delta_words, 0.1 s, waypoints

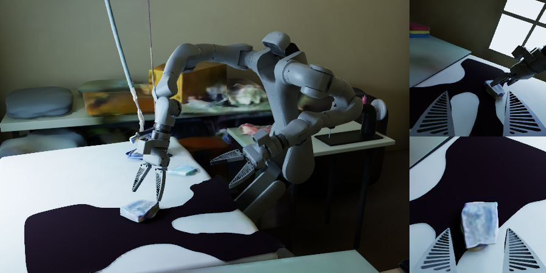R -218 746 1418, -24 92 -32, -80 0 60, 114. L 62 646 1384, -87 35 -36, -47 -31 83, 119. Base. Camera 820, 0 34 94, 100 0 0

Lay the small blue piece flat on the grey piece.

R right 10 up 10 away 30 cw 1 open 1 L right 0 tipaway 0 B500500501
